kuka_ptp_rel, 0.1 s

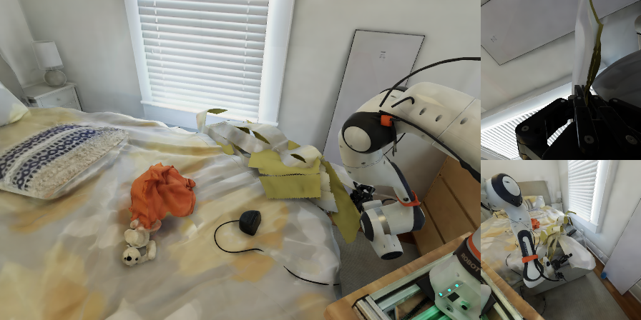R joints 19 77 -16 -128 -141 78 142, 500 -183 21, 91 -42 5, 22 38 -90, 6. Camera -68 646 712, 75 -35 -56, -40 -91 4

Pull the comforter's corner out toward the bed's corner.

PTP_REL {A1 -0.08, A2 0.05, A3 0.02, A4 0.04, A5 -0.02, A6 -0.07, A7 0.16}
GRIP(0.4)
